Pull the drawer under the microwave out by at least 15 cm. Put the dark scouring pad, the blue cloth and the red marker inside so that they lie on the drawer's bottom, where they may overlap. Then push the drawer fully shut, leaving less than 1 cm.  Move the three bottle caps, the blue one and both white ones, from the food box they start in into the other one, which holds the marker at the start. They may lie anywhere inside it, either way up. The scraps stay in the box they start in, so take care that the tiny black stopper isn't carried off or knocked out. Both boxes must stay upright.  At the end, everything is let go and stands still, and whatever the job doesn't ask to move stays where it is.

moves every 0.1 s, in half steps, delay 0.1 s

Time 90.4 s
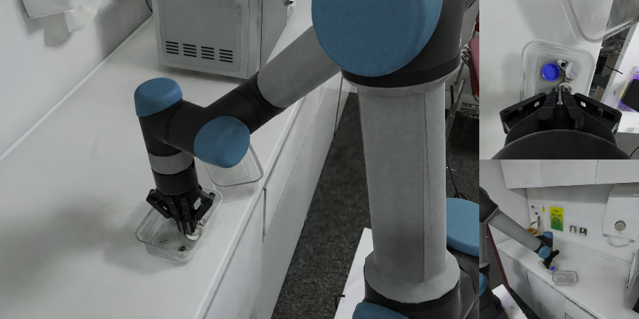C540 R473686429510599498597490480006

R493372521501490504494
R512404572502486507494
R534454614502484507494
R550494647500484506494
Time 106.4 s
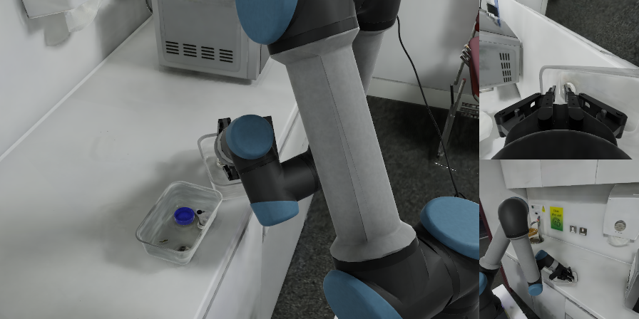C540 R489688484482569570517572433019

R501502498
hold
hold
R501490498
R501480496
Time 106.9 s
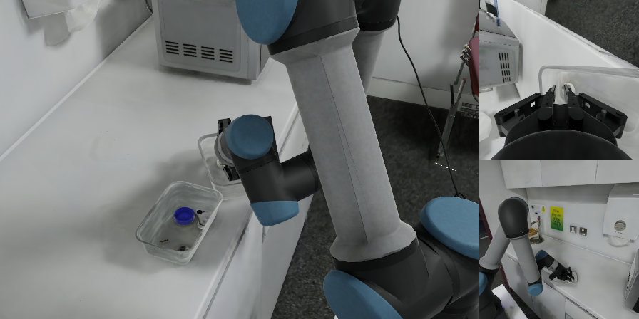C540 R489688484482569570517572433019

R501470498
R501468498
R500478500
R500488500
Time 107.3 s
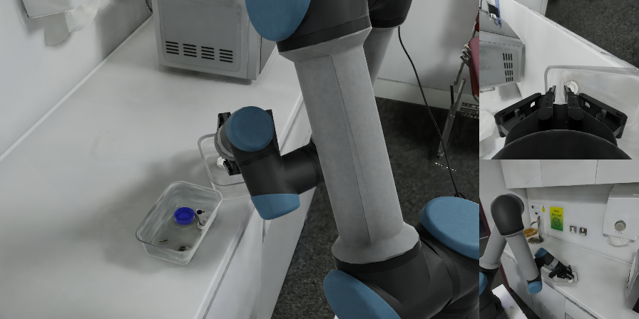C540 R489683483482570570517572433019

hold
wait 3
R498468499499496497500
R499438497495494496500
R489422460479474482500
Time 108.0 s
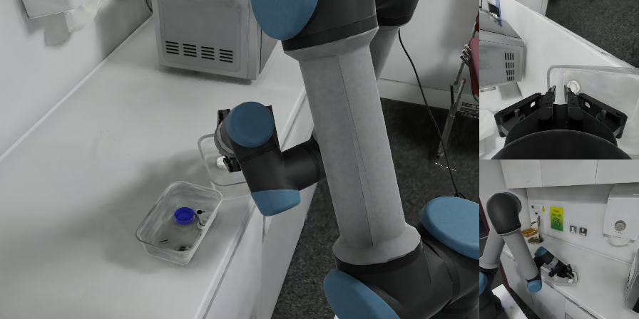C540 R489678483482571568520571432019

R479430422466458471500
R459456382458446462500
R450482366460448464500
R444502353460448464500
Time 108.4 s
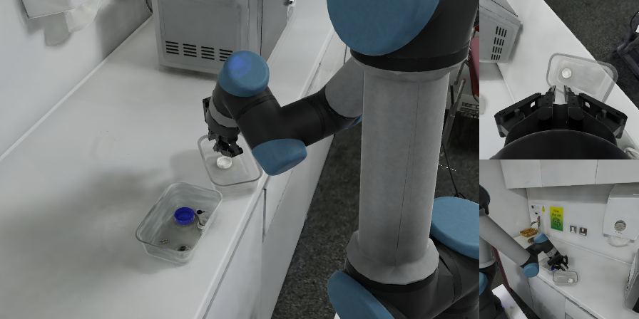C540 R483670464483589543553545428019

R444502353461448467500
R444502353461448465500
R443500355461448465500
R449500367463452468500
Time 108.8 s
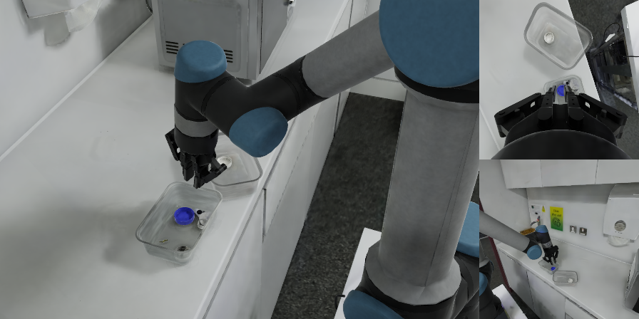C540 R474671437495599514581513443019

R454502380466458471500
R468502412476470479500
R474502436483478483500
R487500472492488493500
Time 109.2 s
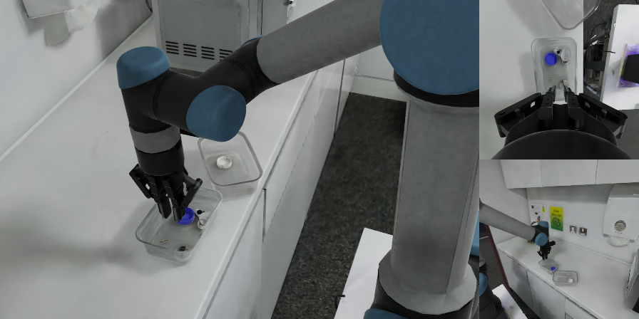C540 R468671419509600497592491461019

R491500488497494497500
hold
hold
hold
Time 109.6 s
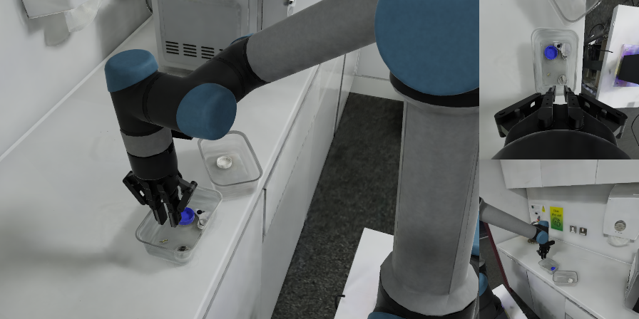C540 R467671417510599496593489464019

hold
R502526501
R504552499499502502500
R507576498
R510580497
R510568497
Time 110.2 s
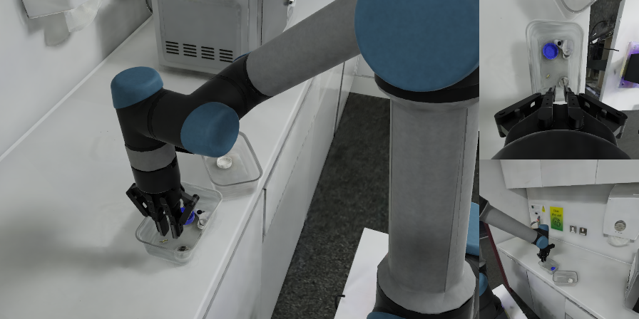C540 R467682417509600496592490463019

R510554497
R506536500
R506528500
R504514499
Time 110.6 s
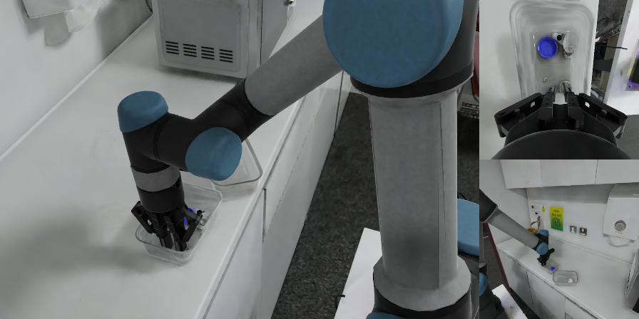C540 R468690417509600496592490463019

R504508499
R504504499
R504504499
R503504499
hold
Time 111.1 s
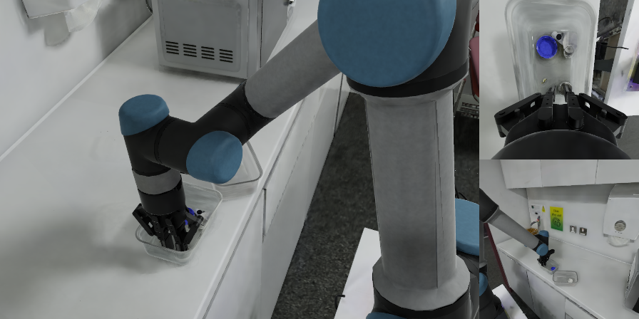C540 R468691417509599496592490463019

R502500501501500498481
R502498501500500500481
R500498500500500500482
R498498499500500500494
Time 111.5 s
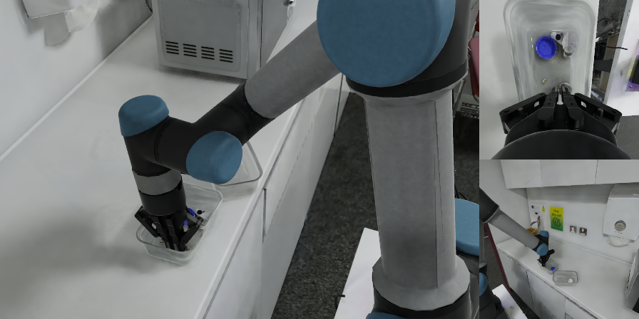C540 R469691417510599495592489463006

R498498499500500500494
R500500500500500500494
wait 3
R497468501
R493436502
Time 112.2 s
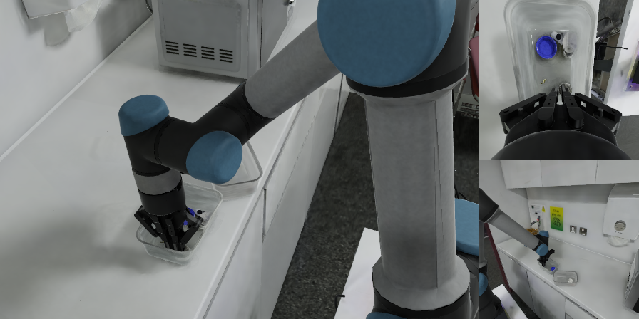C540 R469690417510599495592489463006

R493390519501490503494
R497372533502482505494
R526408583502474507494
R549460619502476507494
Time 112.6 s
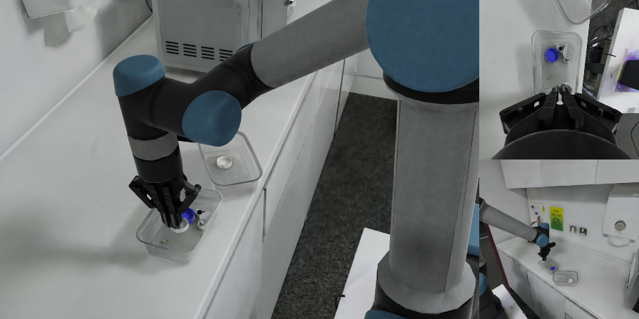C540 R469670422508600497596491472006

R568496649500474506494
R567496647502476507494
R569498647502474507494
R567500645502476505494
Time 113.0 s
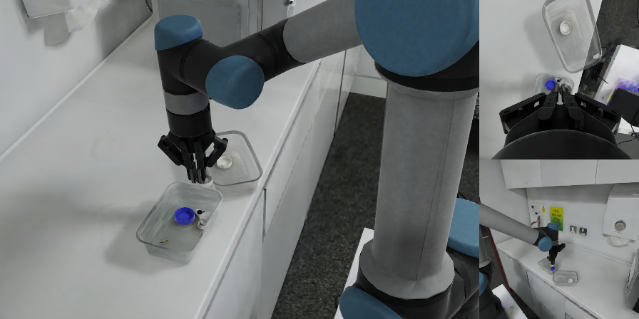C540 R481669450504600499599496488006

R562520635501474504494
R557538626502472507494
R534574578500478506494
R513596534501484504494
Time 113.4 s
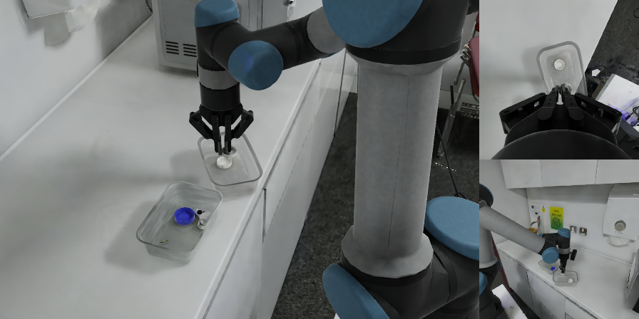C540 R492676472500600500600500504006

R500590500500494500494
R500566500
R501532498
R501516498
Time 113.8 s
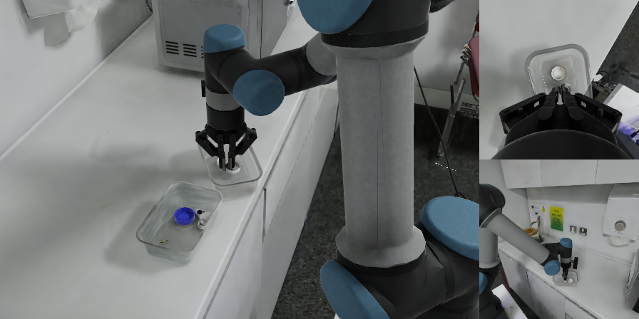C540 R491689472500600500600500507006

R501502498
hold
R501498498500500500514
R501496498500500500513
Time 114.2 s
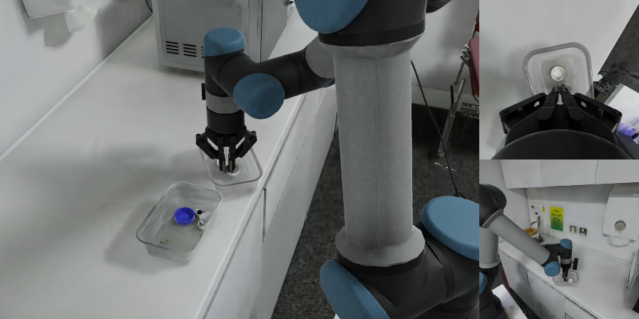C540 R491689472500600500600500507006

R501478498500500500513
R500462500
R499452502
R499456502
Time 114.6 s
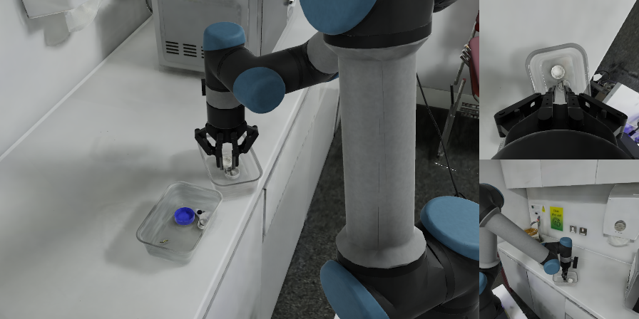C540 R492684472501600500600499507020

R499472502
R499486504
R499494504
R499494504
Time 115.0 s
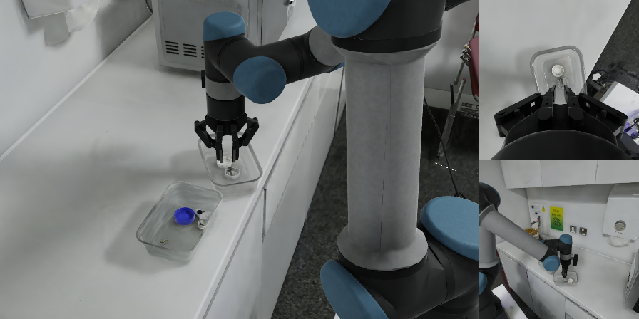C540 R492680472500600500600500507020

R499496504
R499496504
R499498504
R499498502
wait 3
R499468497
R496436494
R482432472500530500500
R471452451500562500500
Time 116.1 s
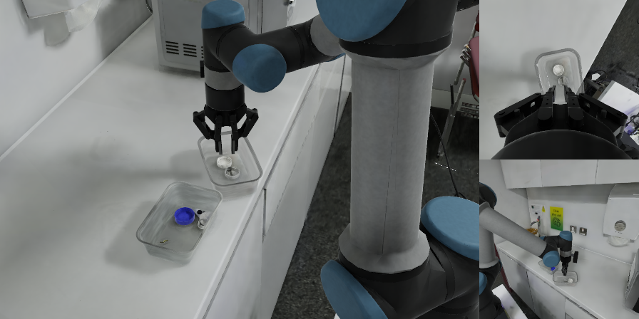C540 R491672471500600500600500503020

R461480431500588500500
R459494424500590500500
R455506418500592500500
R455506416500592500500
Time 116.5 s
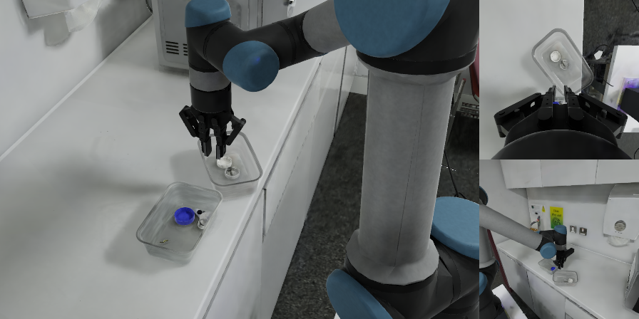C540 R483670458500600500586500449020

R455506416500592500500
R457506417500592500500
R459506424500584500500
R463506430500578500500
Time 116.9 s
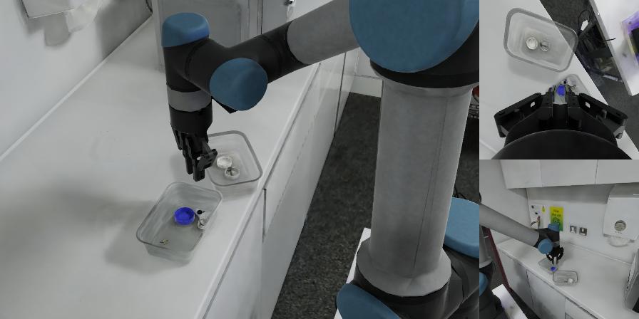C540 R475670444500600500543500410020

R474506446500558500500
R482506460500542500500
R493506478498518499500
R498504489498508499500
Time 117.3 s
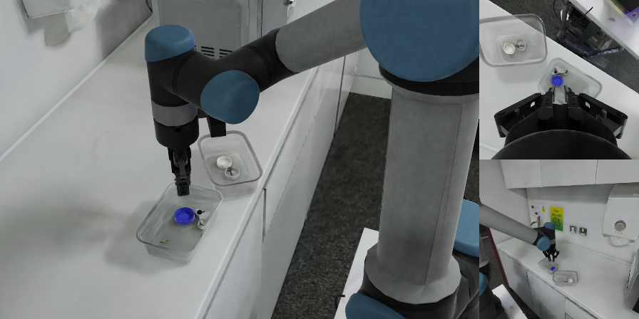C540 R471670436500600500514500401020

R502504494
R501504496
R501504496
R501504496
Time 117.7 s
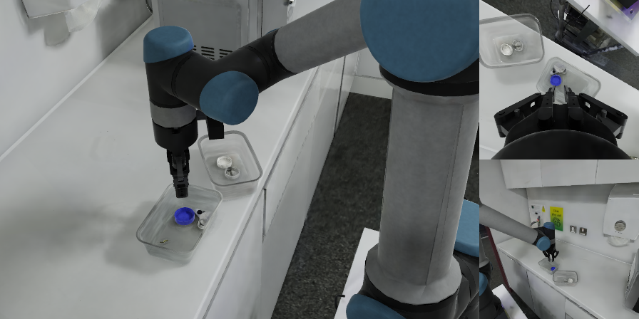C540 R471671436500600500514500401020

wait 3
R501526498500488500500
R503552499500476500500
R503574499500478500500
R503580499500490500500
R502568501
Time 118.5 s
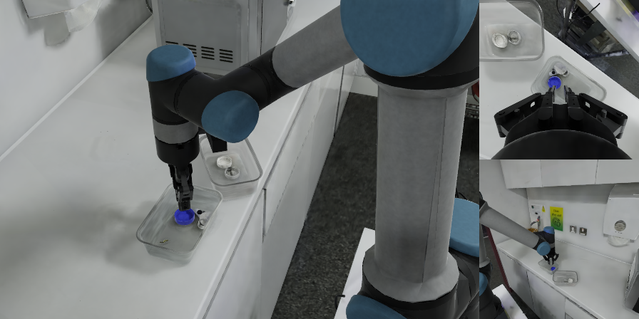C540 R471682436500600500525500403020

R502554501
R500534500
R500526500
R500512500
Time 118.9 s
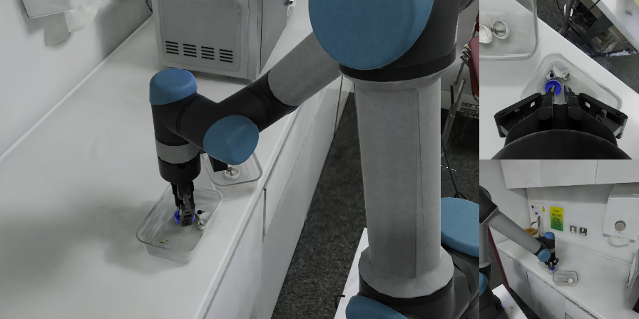C540 R471690436500600500525500403020

R502506501
hold
hold
R500500500500500500481
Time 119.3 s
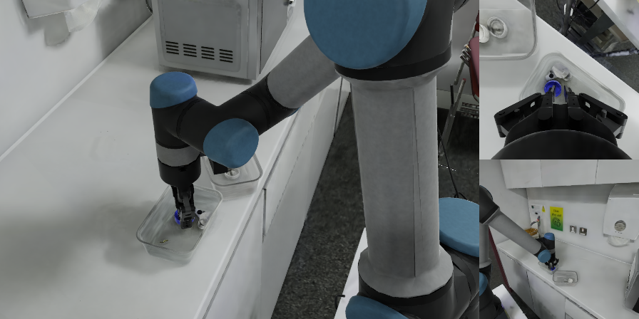C540 R471690436500600500525500403020

R500500500500500500481
R500500500500500500482
R502500501500500500495
R500500500500500500495
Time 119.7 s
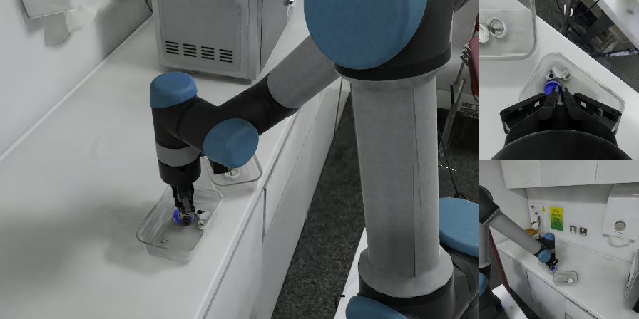C540 R471690436500600500525500403005

R500500500500500500495
R500464500
R500430500
R504392508500468500495
R508380513502436501495
R541412551501410503495
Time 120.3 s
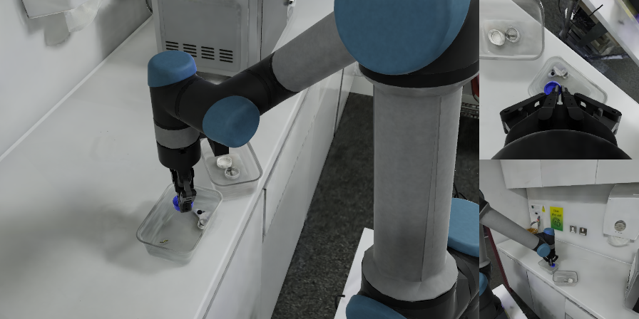C540 R472675436501600499542499409005

R571454580501406503495
R594490606500404500495
R597494604500404500495
R588516593500406500495
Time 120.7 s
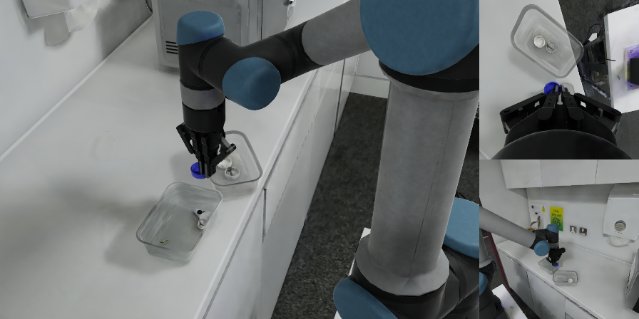C540 R487670452500600499586500450005

R577536581500406500495
R543572545502424501495
R519596519500442500495
R501590498500472500495
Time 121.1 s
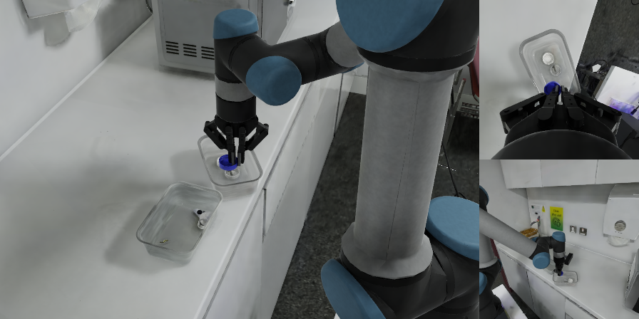C540 R497681463500600500600500498005

R500566500500488500495
R500530500
R500514500
hold
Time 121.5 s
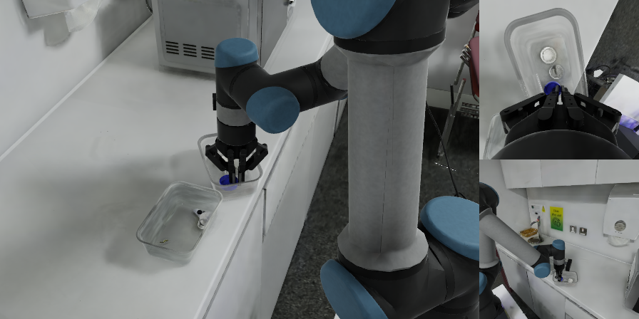C540 R497689462500600500600500503005

hold
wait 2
R501494498500500500531
R501490498500500500531
R500460500500500500531
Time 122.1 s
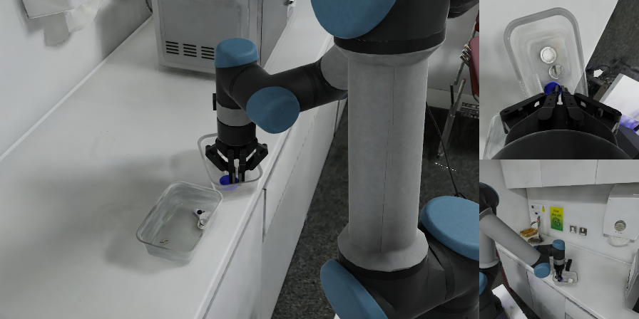C540 R497688462500600500600500503017

R499434502500500500519
R496388499500500500508
R496364492
R483366452
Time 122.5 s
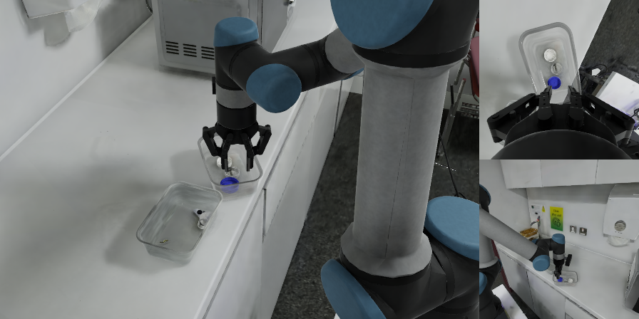C540 R497672461500600499600500503036

R471390413
R463420389
R467432397
R474452423
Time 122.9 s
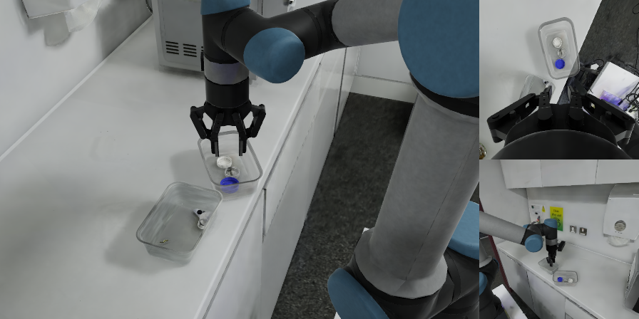C540 R492656444500600499600500503036

R481464445
R490482475
R493488489
R497494501
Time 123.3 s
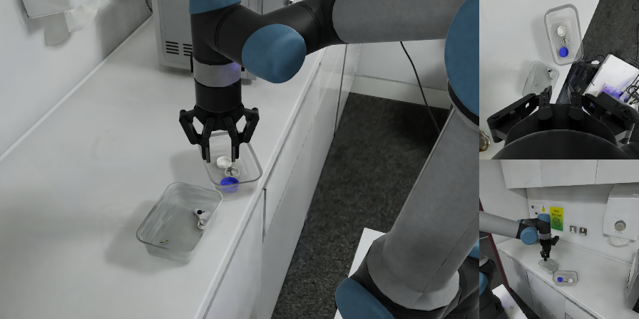C540 R490652437500600499600500503036

R497494501
R497494501
R497494501
R499496502
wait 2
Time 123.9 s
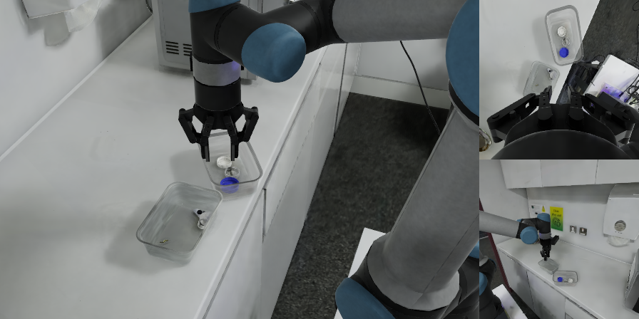C540 R489651437500600500600500503036

hold
hold
hold
hold
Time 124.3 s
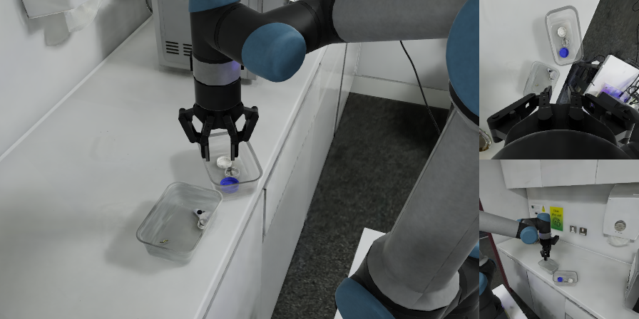C540 R489651437500600500600500503036

hold
hold
hold
hold
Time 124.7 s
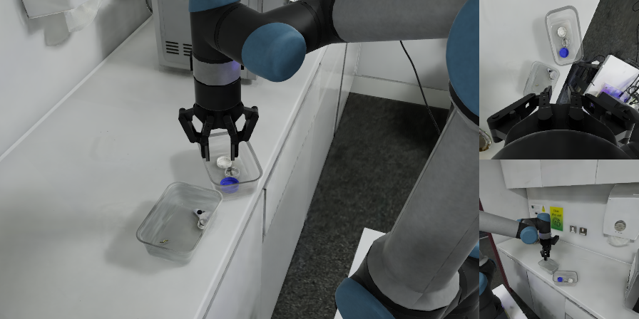C540 R489651437500600500600500503036

hold
hold
hold
hold
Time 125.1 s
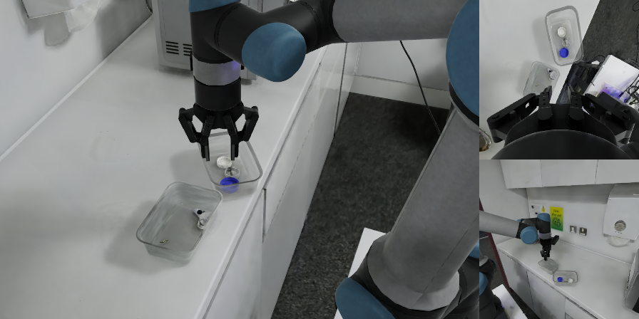C540 R489651437500600500600500503036

done
